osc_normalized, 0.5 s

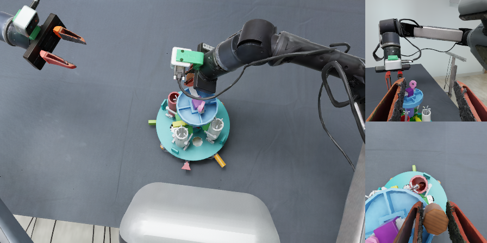R 469 36 286, 0 52 -85, 100 0 0, 21. L 441 266 423, -31 -94 13, -95 31 1, 46. Camera 159 23 1027, 26 3 -96, 10 -99 0

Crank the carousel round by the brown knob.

[0.003, -0.091, 0.002, -0.010, -0.001, 0.000, 0.75, 0.000, 0.000, 0.000, 0.000, 0.000, 0.000, -0.12]
